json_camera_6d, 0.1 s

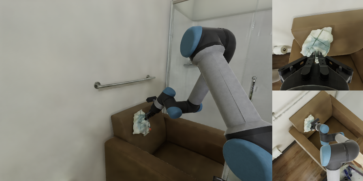R 83 208 990, -45 70 56, 71 -10 70, 10. Camera 448, 2 -97 -23
{"arm": {"position": [0.083, 0.208, 0.990], "rotation": [-0.539, -0.711, 0.452, 0.711, -0.096, 0.697], "gripper": 0.010}}

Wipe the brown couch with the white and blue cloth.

{"arm": {"position": [0.083, 0.211, 0.993], "rotation": [-0.564, -0.743, 0.361, 0.660, -0.141, 0.738], "gripper": 0.000}}
